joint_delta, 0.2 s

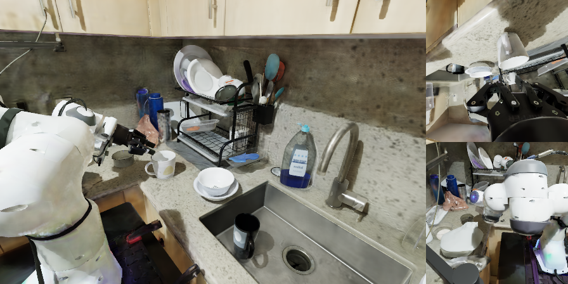R joints -29 -62 104 -148 9 154 105, 344 329 155, 77 -33 -55, 50 85 18, 42. Camera -6 -405 554, 62 66 -42, 73 -68 3

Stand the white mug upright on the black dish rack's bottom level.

R509503506502506477512499
